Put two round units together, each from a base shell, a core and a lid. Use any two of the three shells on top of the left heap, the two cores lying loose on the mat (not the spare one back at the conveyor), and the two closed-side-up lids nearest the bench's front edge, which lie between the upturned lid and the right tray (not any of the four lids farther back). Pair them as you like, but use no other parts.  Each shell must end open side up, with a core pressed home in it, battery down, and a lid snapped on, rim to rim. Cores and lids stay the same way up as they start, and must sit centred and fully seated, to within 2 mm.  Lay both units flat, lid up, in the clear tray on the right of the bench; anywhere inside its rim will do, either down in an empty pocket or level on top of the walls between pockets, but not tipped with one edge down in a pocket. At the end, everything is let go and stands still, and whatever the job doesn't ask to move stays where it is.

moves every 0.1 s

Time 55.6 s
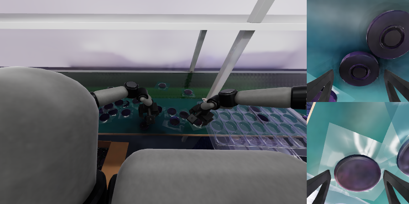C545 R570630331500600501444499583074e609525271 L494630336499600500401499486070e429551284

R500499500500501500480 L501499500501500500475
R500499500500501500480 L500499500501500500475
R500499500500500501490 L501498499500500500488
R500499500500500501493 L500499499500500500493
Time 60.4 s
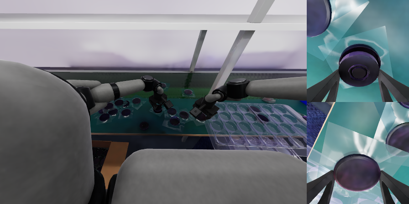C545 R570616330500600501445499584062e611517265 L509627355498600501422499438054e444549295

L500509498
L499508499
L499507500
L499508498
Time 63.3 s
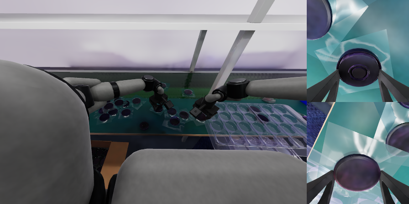C545 R570616330500600501445499584062e611517265 L509626355498600501421499438054e444548296

L500509500
L500509499
L502507498
L501505497
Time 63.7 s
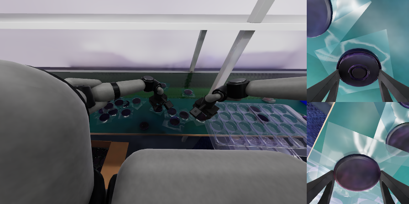C545 R570616330500600501445499584062e611517265 L509627356499600501422500438054e445548296

L500503498499501500514
L500503498499501500513
L500502498499500500509
L501501498
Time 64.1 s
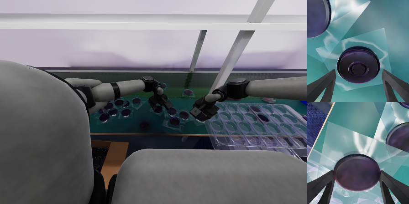C545 R570616330500600501445499584062e610517266 L509628355499600501422499438065e444548296

R491499505500499500490 L501491498
R483499510500497500490 L500480499
R466501520500493501490 L493468501500498500500
R457502526499491500490 L483459506501495501500
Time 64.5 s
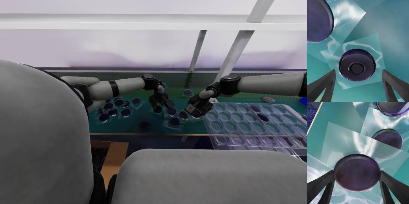C545 R562614337500600502440498580062e607519272 L509622354499600499422499438065e442545295

R446504529499489500490 L463464512502489501500
R438506528499487501490 L449476512501485501500e478473485
R445506526499488501490 L433489512500481501505e476477482
R454505522499490500490 L427493514501480501505
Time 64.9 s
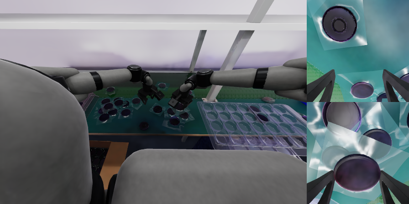C545 R540615350499600501429498570062e597527287 L490614358499600499436499424068e434537290

R468505515499494500490 L424495514500479501505
R477504510500496500490 L425493515500479500500
R488503504 L428494514501479500500
R497503501 L428498511500480500500
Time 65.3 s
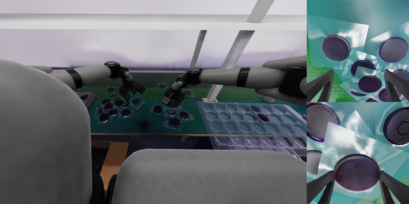C545 R532615353499600501425498566062e591530292 L461612365499600500460499408071e428533284

R501502500 L437501509499482500500
R501502500 L444502509500484500500
R501502500 L465512504500490500500
R501502500 L478520502500495499500
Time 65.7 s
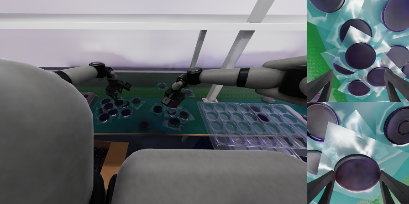C545 R532616354499600501425498566062e591530292 L441615369499600499479499402071e426535283

L491522500
L498519501
L503508502
L502500502
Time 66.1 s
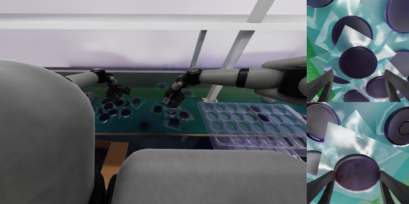C545 R532616353499600501425498566062e591531292 L440622368499600498479498402071e426538283

L499496502
L499496502
L499496502
L500496503
L500497502
L499498501
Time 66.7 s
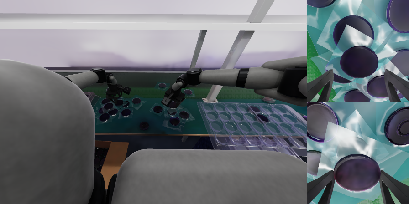C545 R532616353499600501425498566062e590531292 L440621368500600499479499402071e426539284

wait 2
R491500500 L499506500
R482500502 L499513499
R466499503 L500517498
R456499504 L503518497
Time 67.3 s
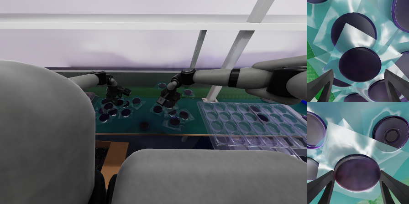C545 R524616355499600501425499566062e586533295 L439625369499600499479499402071e427540284

R454502503 L503512498
R457504502 L502508499
R474511502 L501505500
R485515501 L501505499
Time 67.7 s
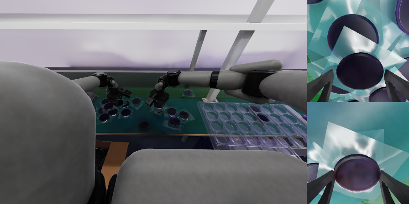C545 R510619356499600501424499565062e576538300 L439628369499600499479499402071e427542284

R496518500 L501503499499500500481
R499517500 L501502499499499500481
R499513500 L501501499499500500491
R499511499 L501501499499500500493
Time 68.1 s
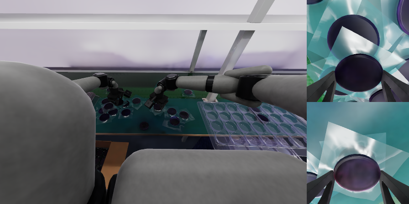C545 R509625357499600501425499566062e574541300 L440628369499600499479499402060e428542285

R499508499 L501501499500499500493
R500507500 L501501499500500500493
R500505499 L500494498
R500505499 L500486498
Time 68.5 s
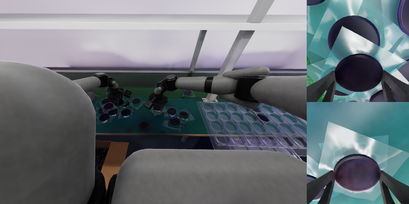C545 R509626357499600501425499566062e574542300 L440628369499600499479499402060e427542285

R501504499 L501476499
R501502499 L497470500
R501493500 L497471502
R501485500 L498478501
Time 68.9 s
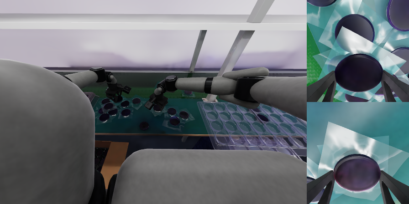C545 R509627356499600501425499566062e574542300 L440619369499600499479499402060e426538283

R507476499 L500488499
R513468500 L500494499
R529473501 L500497498
R541479501 L500498498
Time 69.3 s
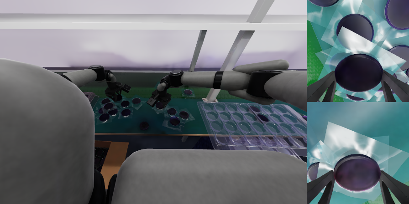C545 R515618354499600500424499565062e580536298 L440617369499600499479499402060e426537283

R546487500 L500498498
R543490500 L500498499
R531493498
R523494497
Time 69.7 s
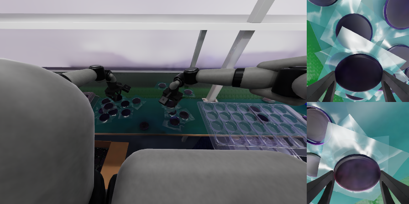C545 R530616354500600500425499567062e589531293 L440617369499600499479499402060e426536283

R512494499
R504495500
R499496500
R498496500
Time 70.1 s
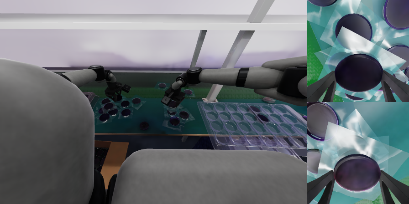C545 R532615354500600501425499567062e591531292 L440617368499600499479499402060e426536283

R498496499
R499497500
R501498500
hold
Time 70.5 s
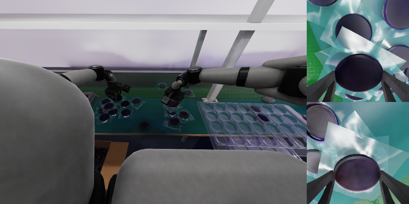C545 R532614354499600501425499566062e591530292 L440617368499600499479499402060e426536283

hold
hold
hold
R509498498
R518498495
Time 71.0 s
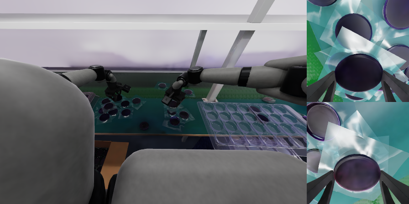C545 R534614353499600501425498566062e593529290 L440617368499600499479499402060e426536283

R537498492
R549497490
R562496488
R568495487
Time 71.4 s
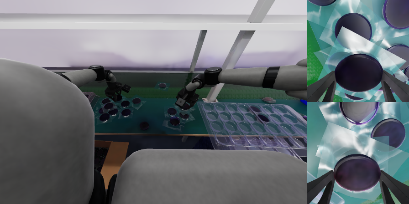C545 R553613348498600500424498566062e602524281 L440617368499600499479499402060e426536283

R571495486
R571495486
R571495486
R571496485
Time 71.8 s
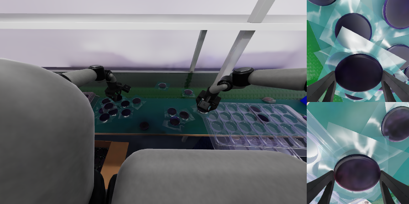C545 R579612341497600500424498565062e610519269 L440617368499600499479499402060e426536283

R573496485
R572497485
R570497485
R568498485
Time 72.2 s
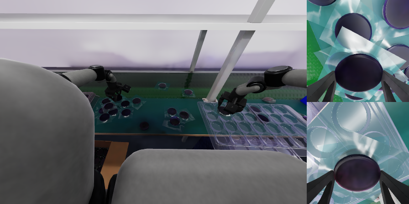C545 R607609335498600502424497565062e614516261 L440617368499600499479499402060e426536283

R559505485
R550510487
R530518491
R516524494
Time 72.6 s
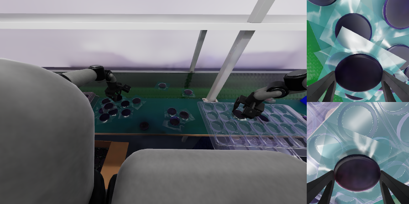C545 R624613330499600502425498567062e615518259 L440617368499600499479499402060e426536283

R506523496
R500518500
R500509502
R502503502
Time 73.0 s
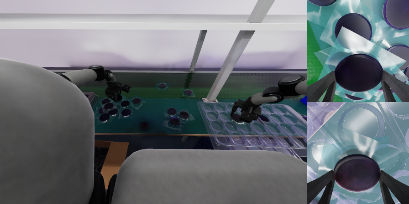C545 R624618329498600501425498566062e615521261 L440617368499600499479499402060e426536283

R503501502
R503501502
R503501502
R502502501
hold
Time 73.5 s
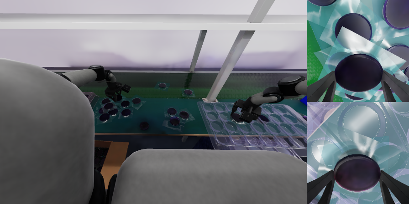C545 R625619330499600501425498566062e615521261 L440617368499600499479499402060e426536283

hold
hold
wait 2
R501501499
R501504498
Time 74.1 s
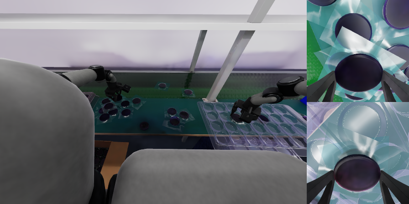C545 R625619330499600501425498566062e615521261 L440617368499600499479499402060e426536283

R501505498
R501504498
hold
hold
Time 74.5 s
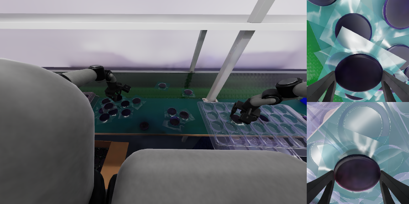C545 R625621329499600501425498566062e615522262 L440617368499600499479499402060e426536283

R500499500499500500514
R500499500499500500512
R499498499500500500508 L508497496498498497490
R500498498 L516494491497497495490
